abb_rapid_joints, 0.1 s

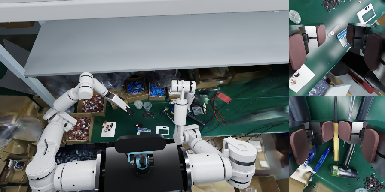R joints 142 -112 -83 -86 153 -134 -49, 430 -296 33, 1 1 -100, -66 75 1, 15. L joints -148 -78 143 -110 -72 100 -43, 429 75 177, -5 -43 -90, -65 -67 35, 53. Camera -101 -11 1277, 52 -2 -86, -6 -100 -2
T_ROB_R: MoveAbsJ [141.5,-112.3,-83.3,-85.5,153.4,-134.4,-48.9], vmax, fine, tool0;
T_ROB_R: g_MoveTo 15.1;
T_ROB_L: MoveAbsJ [-147.5,-78.1,143.3,-110.3,-72.3,100.1,-42.7], vmax, fine, tool0;
T_ROB_L: g_MoveTo 52.6;

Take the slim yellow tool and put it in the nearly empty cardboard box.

T_ROB_R: MoveAbsJ [142.7,-112.5,-82.4,-85.4,153.5,-135.5,-45.2], vmax, fine, tool0;
T_ROB_R: g_MoveTo 14.6;
T_ROB_L: g_MoveTo 52.0;
